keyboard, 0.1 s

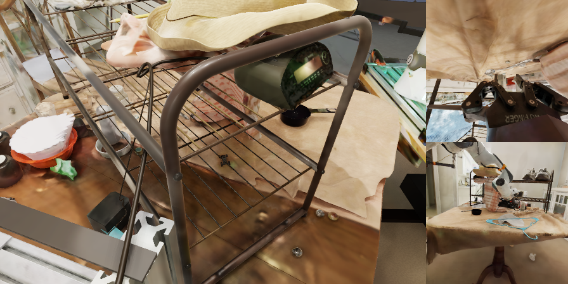R -101 431 772, -71 65 -28, 35 -2 -94, 51. Camera 496, 0 64 77, 100 0 0

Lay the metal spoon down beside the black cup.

-
